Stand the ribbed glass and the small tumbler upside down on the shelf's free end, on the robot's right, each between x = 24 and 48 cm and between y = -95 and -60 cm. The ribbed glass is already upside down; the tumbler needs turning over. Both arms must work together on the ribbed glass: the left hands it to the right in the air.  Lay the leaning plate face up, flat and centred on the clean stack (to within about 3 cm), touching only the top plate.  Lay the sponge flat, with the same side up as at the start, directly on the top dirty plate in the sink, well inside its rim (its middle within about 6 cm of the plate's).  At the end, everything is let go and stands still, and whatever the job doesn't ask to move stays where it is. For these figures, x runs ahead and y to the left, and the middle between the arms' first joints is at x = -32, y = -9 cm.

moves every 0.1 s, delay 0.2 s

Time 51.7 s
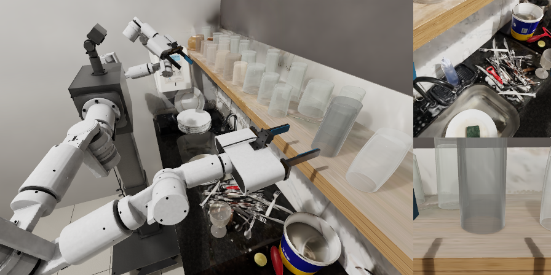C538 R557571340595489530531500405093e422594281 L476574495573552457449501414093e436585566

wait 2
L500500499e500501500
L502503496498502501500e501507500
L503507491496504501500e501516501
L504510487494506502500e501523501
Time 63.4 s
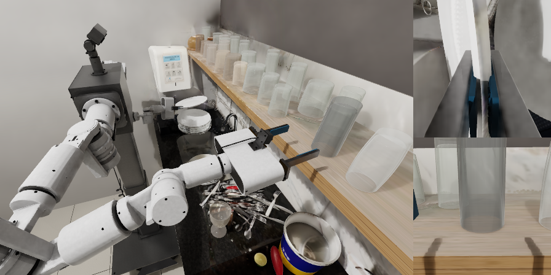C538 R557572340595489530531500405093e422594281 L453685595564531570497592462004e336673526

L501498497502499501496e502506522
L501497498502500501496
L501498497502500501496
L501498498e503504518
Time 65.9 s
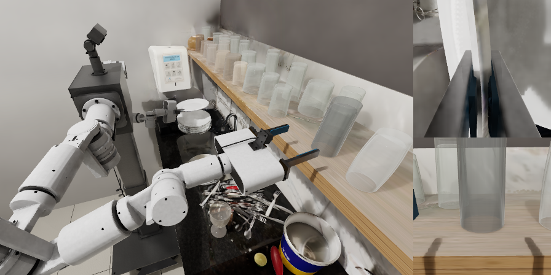C538 R557572340595489530531500405093e422594281 L457690585558535574488593465004e346677542

L506512477503495509496e541497501
L503504489504497505496e526497501
L501500497e509499501
hold
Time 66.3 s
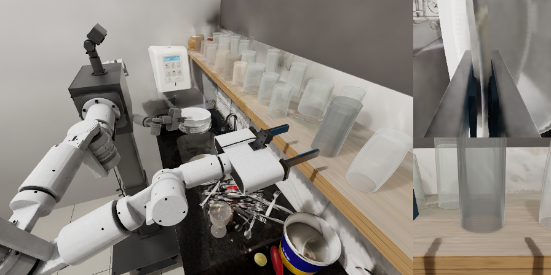C538 R557572340595489530531500405093e422594281 L461699573547543577477590464004e364677542

hold
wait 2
L500501500
L500502500
L500502500
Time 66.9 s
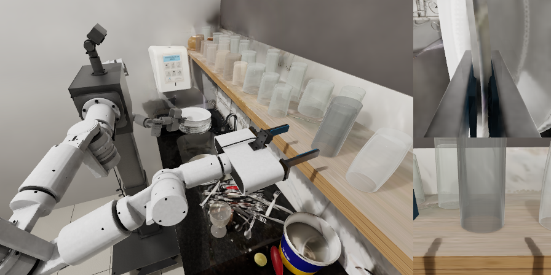C538 R557572340595489530531500405093e422594281 L461699572547542578476591465004e366677542

L500503500e506500509
L500503500e507500510
L500502501
L500502500
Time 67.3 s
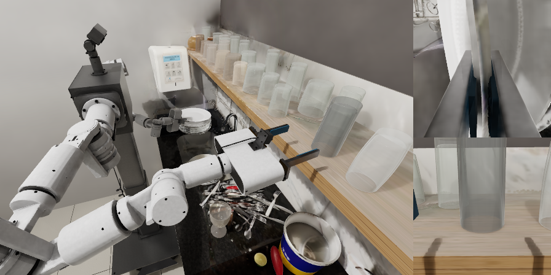C538 R557572340595489530531500405093e422594281 L461700571547542578477591465004e367677544

L500502500
hold
L500502500e506499508
L500503500e507499509
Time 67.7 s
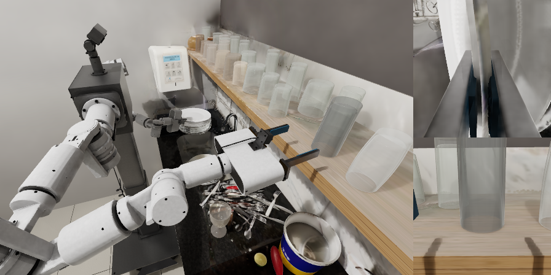C538 R557572340595489530531500405093e422594281 L461701572546542578477591465004e367677545

L500502501
L500502500
L500500500
L500500500
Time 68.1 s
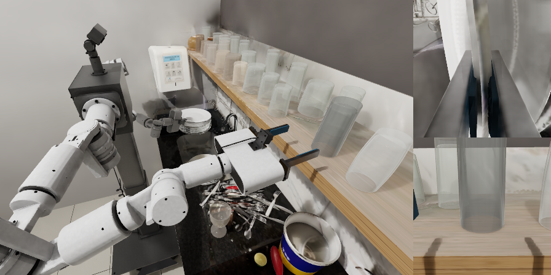C538 R557572340595489530531500405093e422594281 L461702572547542578476591465004e369677547

hold
hold
L500500501495500503514
L501499501490500506511
L500497500489500506517
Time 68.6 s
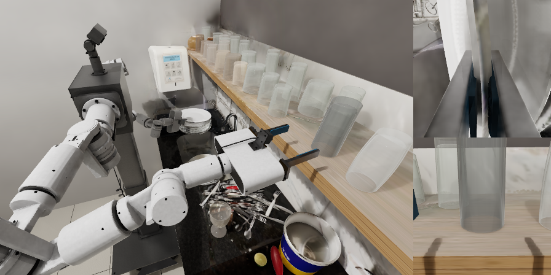C538 R557572340595489530531500405093e422594281 L461702572546545576475589463009e369677547

L500496498489500506511
L498497495490500506500e515497504
L496497492490500505500e515497505
L496496492495500503500
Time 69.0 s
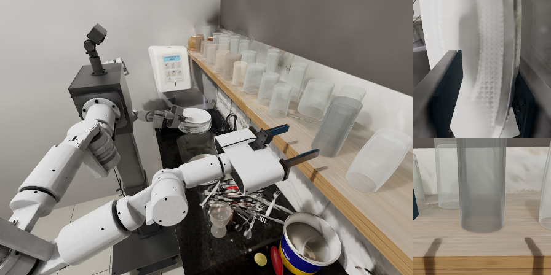C538 R557572340595489530531500405093e422594281 L461700571541561567467579448027e373676547

L496495492
L495496492
L495496493e505499504
L496497493e506498506
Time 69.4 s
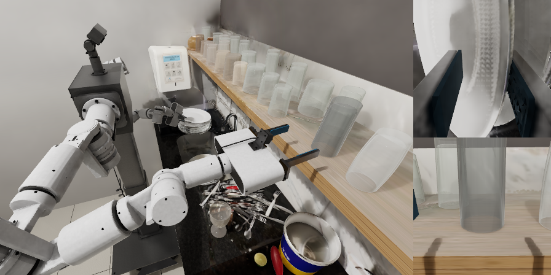C538 R557572340595489530531500405093e422594281 L459698568539565565466576445027e376675547

L496497493
L495487490500500501519
L493477488500500501519
L494465488499500500540
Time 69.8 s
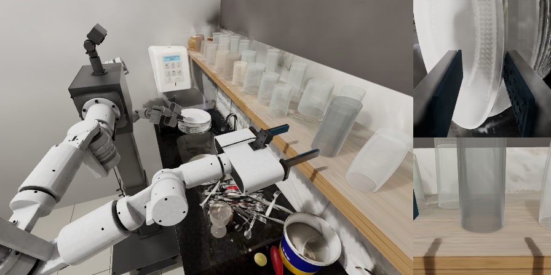C538 R557572340595489530531500405093e422594281 L457696565539565565465576445031e378675547

L495457489499500500540e526489491
L498474494500500499537e518493497
L500494499500500500524
L500501500500500501510
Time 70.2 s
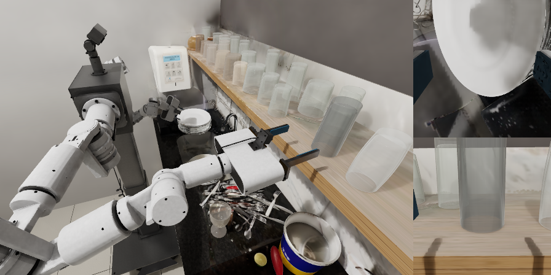C538 R557572340595489530531500405093e422594281 L455681560539565565465576445076e385672543

hold
hold
hold
hold
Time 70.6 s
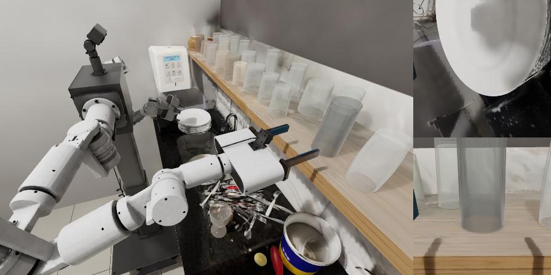C538 R557572340595489530531500405093e422594281 L455680560539565565465576445093e386671542

hold
hold
hold
hold
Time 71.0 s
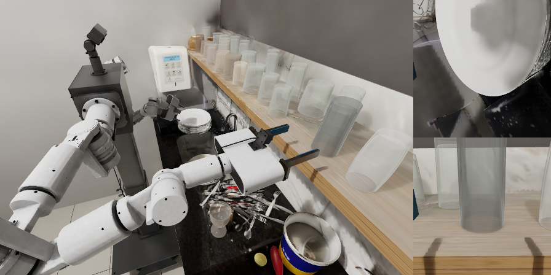C538 R557572340595489530531500405093e422594281 L455681560539565565465576445093e386671542

hold
hold
hold
hold
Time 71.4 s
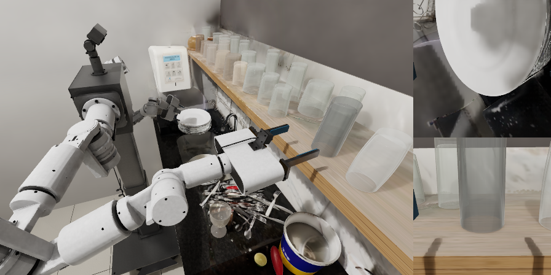C538 R557572340595489530531500405093e422594281 L455681560539565565465576445093e386671542

hold
hold
hold
hold
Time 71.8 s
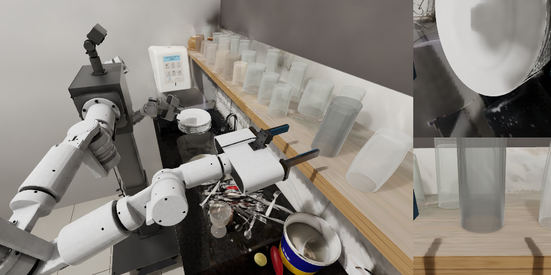C538 R557572340595489530531500405093e422594281 L455681560539565565465576445093e386671542

done
